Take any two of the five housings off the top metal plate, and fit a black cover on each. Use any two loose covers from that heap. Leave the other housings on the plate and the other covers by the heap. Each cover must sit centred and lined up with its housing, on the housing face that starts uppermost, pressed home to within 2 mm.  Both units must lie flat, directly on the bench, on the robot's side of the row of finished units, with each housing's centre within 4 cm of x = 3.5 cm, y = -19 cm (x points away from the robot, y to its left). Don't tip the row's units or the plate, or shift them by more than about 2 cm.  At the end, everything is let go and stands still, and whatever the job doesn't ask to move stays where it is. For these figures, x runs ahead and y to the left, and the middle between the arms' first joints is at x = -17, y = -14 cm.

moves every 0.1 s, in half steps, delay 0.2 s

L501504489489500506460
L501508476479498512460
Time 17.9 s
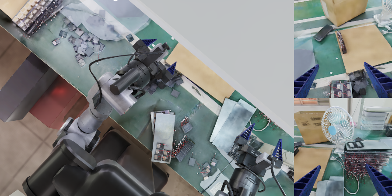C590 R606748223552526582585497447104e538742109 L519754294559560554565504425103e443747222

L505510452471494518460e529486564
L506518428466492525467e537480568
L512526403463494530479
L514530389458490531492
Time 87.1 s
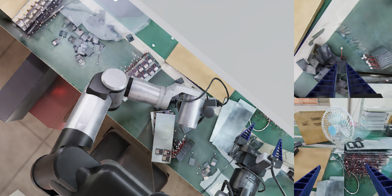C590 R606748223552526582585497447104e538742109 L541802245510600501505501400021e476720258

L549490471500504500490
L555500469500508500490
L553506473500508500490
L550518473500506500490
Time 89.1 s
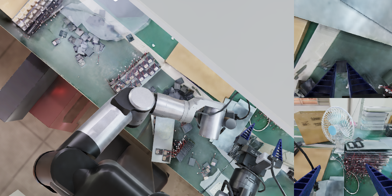C590 R606748223552526582585497447104e538742109 L559807234510599499495500400032e493717245

L489450512
L475432523501500504500
L452446546501500507540e467472555
L437468559501500507540e449482558
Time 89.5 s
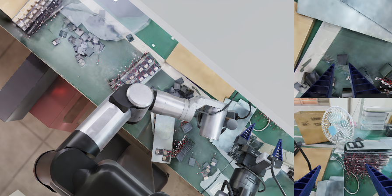C590 R606748223552526582585497447104e538742109 L556798237507600500496501400033e490715250

L419490575502500509540
L419500565499502508534
L438506550501500507522
L459506533501500504509
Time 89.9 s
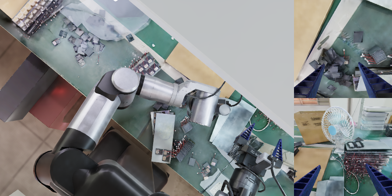C590 R606748223552526582585497447104e538742109 L541794251502600501495501400090e482712260

L477508513
L486512508
L496508501
L496504501
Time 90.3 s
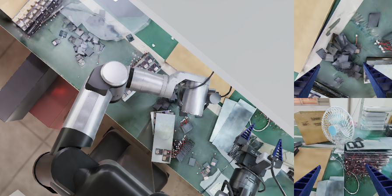C590 R606748223552526582585497447104e538742109 L536796256501600501496501400099e476712263

L497502500
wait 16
L498504501
L498510504
L498510504
L498510504
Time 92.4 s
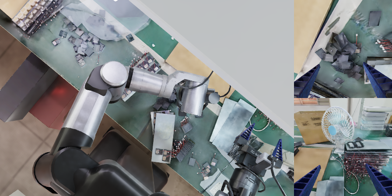C590 R606748223552526582585497447104e538742109 L535797256500600501495501400099e475712263

L500510503
L498510504
L500510503
L498512504498500501500
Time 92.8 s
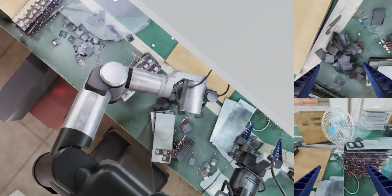C590 R606748223552526582585497447104e538742109 L535799257500600501495501400099e475713263

L500512503
L500510503
L500510503
L498510504
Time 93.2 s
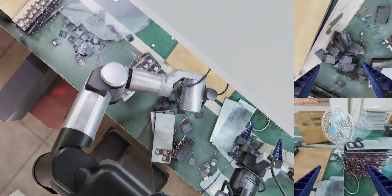C590 R606748223552526582585497447104e538742109 L534801258499600500495500400099e475714263

L498510504
L500512503
L500510503
L500510503
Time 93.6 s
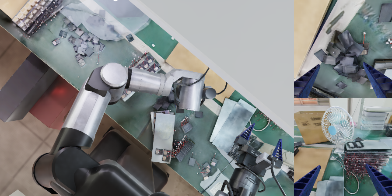C590 R606748223552526582585497447104e538742109 L533803259499600501495500400099e475714262

L500512503
L500512503
L501508502
L503508500
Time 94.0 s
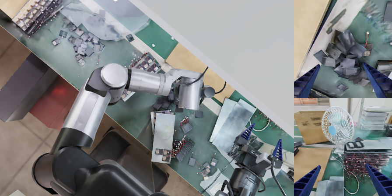C590 R606748223552526582585497447104e538742109 L533805259499600500495500400099e475715262

L502506499
L502504499
L502504499
L502504499
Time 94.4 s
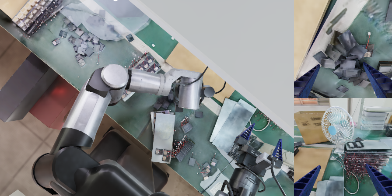C590 R606748223552526582585497447104e538742109 L533806259499600500495500400099e475715262

L500500500
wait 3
L500500500500500500467
L500502500500500500467
L500502503500500500479
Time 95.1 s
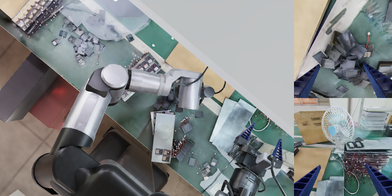C590 R606748223552526582585497447104e538742109 L533806259499600500495500400087e475716262

L499502506501500502489
L499502506503498500490
L501502507502498499490
L498502507
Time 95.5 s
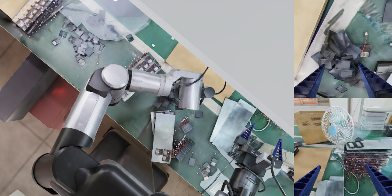C590 R606748223552526582585497447104e538742109 L533806258499600500495500400076e475716261

L496502508501500502492
L496502508501500502493
L496504508501500502493
L496504508
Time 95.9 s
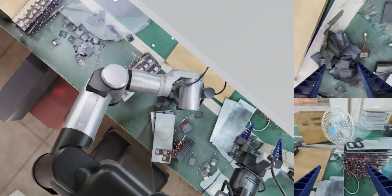C590 R606748223552526582585497447104e538742109 L534806258499600500495500400073e475715261

L496502508
L496502508
L496502508
L496502508
L496502508
L496502508
L496502508
L496502508
L496502508
L496502508
L496502508
L496502508
L496502508
L496502508
L496502508
L496502508
L496502508
L496502508
L496502508
L496502508
L496502508
L496502508
L496502508
L496502508
L496502508
L498502510
L496502508
L496502508
L496502508
L496502508
L498502510
L498502510
L496502508
L496502508
L496502508
L496502508
L498496507503496500514
L498490507503494500508
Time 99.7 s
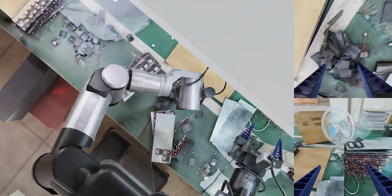C590 R606748223552526582585497447104e538742109 L533806258499600499495499400073e475715262

L495486504502484499500
L499484498500474497500
L493488495500472500500
L492492491500474500500
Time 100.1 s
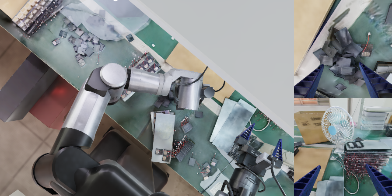C590 R606748223552526582585497447104e538742109 L532804259500600501507501400081e474715262

L492496491500486497500
L492498493499494498500
L496500495
hold
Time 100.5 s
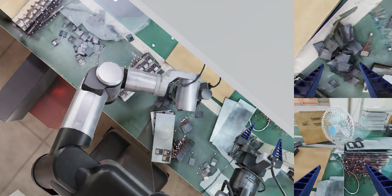C590 R606748223552526582585497447104e538742109 L530803258500600501519501402081e472716263

hold
L503496500
L503496500
hold
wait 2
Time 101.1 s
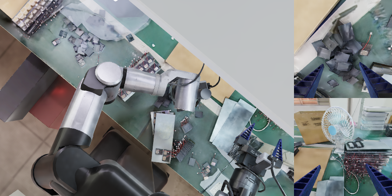C590 R606748223552526582585497447104e538742109 L531803258500600501519501402081e473716262

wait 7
L501502502499500511500
L501504504496500521500
L504506505496500524500
L498508507496498524500
L498510504496498524500
L495510504497498525500
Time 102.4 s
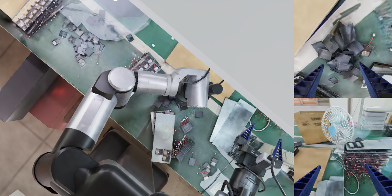C590 R606748223552526582585497447104e538742109 L531804258484599497519500402081e484714257

L495510504498498514500
L495508504
L497510503
L497512500
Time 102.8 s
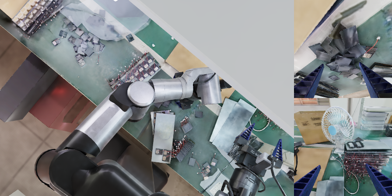C590 R606748223552526582585497447104e538742109 L530805259474597495520501402081e494713249

L499510498
L499508498e509498492
L500500500
hold
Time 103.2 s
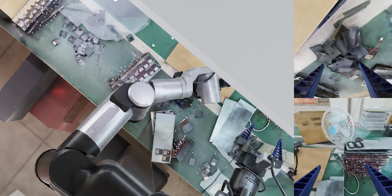C590 R606748223552526582585497447104e538742109 L530806259474596495520500402081e494713249

hold
hold
L500502500500500500465
L500502500500500500465
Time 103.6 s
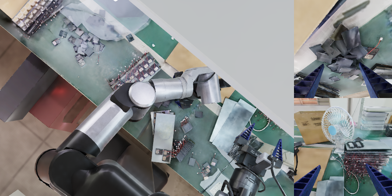C590 R606748223552526582585497447104e538742109 L530806259474596495520500402081e494712249

L500502500500500500477
L500502500500500500477
L500502500500500500477
hold
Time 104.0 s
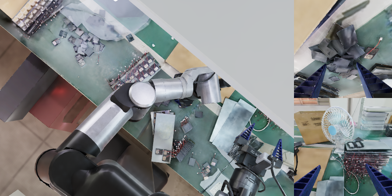C590 R606748223552526582585497447104e538742109 L530806259474596495520500402069e494712249

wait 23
L500498500
L500494500
L500490500
L499488498
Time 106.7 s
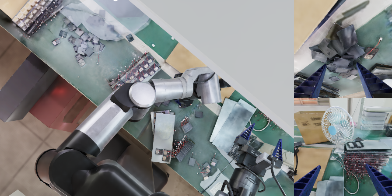C590 R606748223552526582585497447104e538742109 L531805259474597495520500402069e494712249

L500492497
L500496497
hold
hold
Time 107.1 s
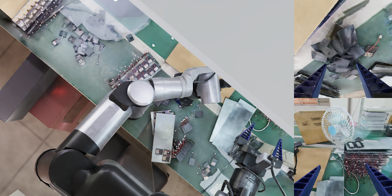C590 R606748223552526582585497447104e538742109 L530804259474596495520501402069e493712250

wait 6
L497500505
L492500512
L480500523500502500490
L474502528500506500490
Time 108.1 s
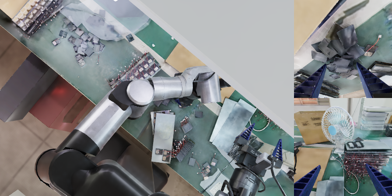C590 R606748223552526582585497447104e538742109 L530804260474596495521500402069e492712252

L468502533500506500490
L468502533500506500490
L468502536500508500490
L471502534500508500490
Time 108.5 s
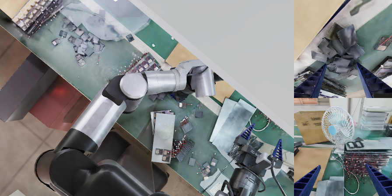C590 R606748223552526582585497447104e538742109 L524804267474597496517500402069e487712256

L477506526
L483510517500504500490
L491510508
L497510505
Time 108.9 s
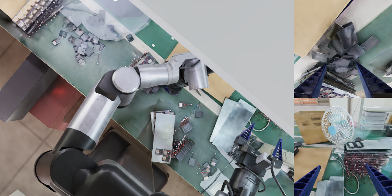C590 R606748223552526582585497447104e538742109 L519804272474597496514500401069e483712259

L500506503
hold
hold
hold
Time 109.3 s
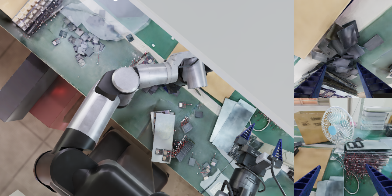C590 R606748223552526582585497447104e538742109 L519805273474597496513500401069e483712259

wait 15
L500502500
L502504499
L500504500
L500504500
L500500500
hold
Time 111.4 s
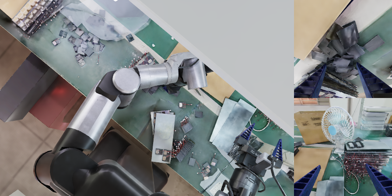C590 R606748223552526582585497447104e538742109 L519806272474597497513500401069e483712259

hold
hold
L498498501500500500514
L498498501500500500507
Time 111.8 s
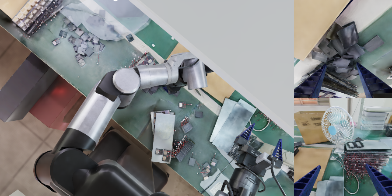C590 R606748223552526582585497447104e538742109 L519806272474597497513500401069e483712259

hold
hold
hold
hold
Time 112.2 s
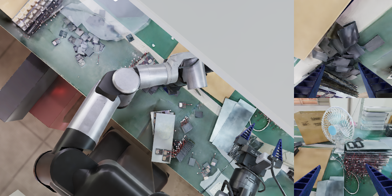C590 R606748223552526582585497447104e538742109 L519806273474597497513500401076e483712259

L503494500
L503488500
L508478501
L512470503
L533456487501502492500
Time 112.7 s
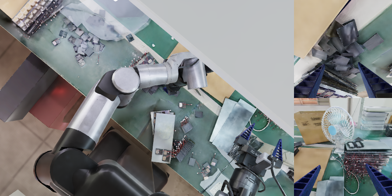C590 R606748223552526582585497447104e538742109 L518804272473596496513500401076e483711260

L548446474502504486500
L568464448501508482460
L576484431501508482460
L580500421501510482470
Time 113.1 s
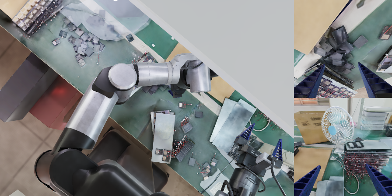C590 R606748223552526582585497447104e538742109 L527796267481598498512500401063e483709261

L580502423502510480489
L577504423501510482500
L575504421501508482500
L575510421502508480500
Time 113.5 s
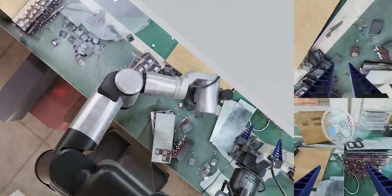C590 R606748223552526582585497447104e538742109 L542797251494600499505499400033e487711256

L574514423502508480500
L555518443500508484500
L533522468501506489500
L512522490501502494500
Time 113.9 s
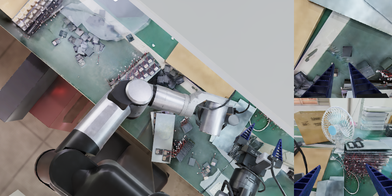C590 R606748223552526582585497447104e538742109 L556799236507600500500500400033e492713250

L502518493
L501510502
L502504499
hold
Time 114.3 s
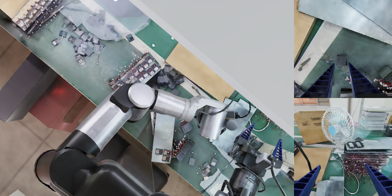C590 R606748223552526582585497447104e538742109 L558803235509600500500500400033e493715248

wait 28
L502504499502502499500
L502510499502504499500
L500512497499506498500
L501508502
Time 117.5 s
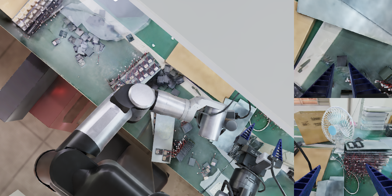C590 R606748223552526582585497447104e538742109 L558804234510600500498500400033e493715248

L500508503
L500510500
L500512500
L500510503
